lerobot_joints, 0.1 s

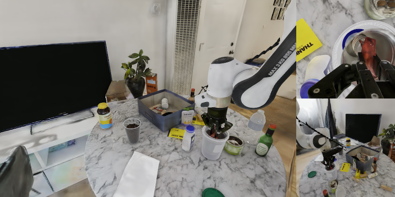R joints 4 9 1 -147 -16 153 -66, 432 26 132, -4 -13 -99, -100 8 4, 17. Camera 264 596 583, 65 -61 -46, -69 -72 -2
{"j1.pos": 4.2, "j2.pos": 9.4, "j3.pos": 0.7, "j4.pos": -146.6, "j5.pos": -16.5, "j6.pos": 153.4, "j7.pos": -66.4, "grip.pos": 20}

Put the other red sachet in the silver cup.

{"j1.pos": 4.8, "j2.pos": 11.1, "j3.pos": -0.5, "j4.pos": -146.8, "j5.pos": -19.9, "j6.pos": 156.7, "j7.pos": -63.0, "grip.pos": 0}
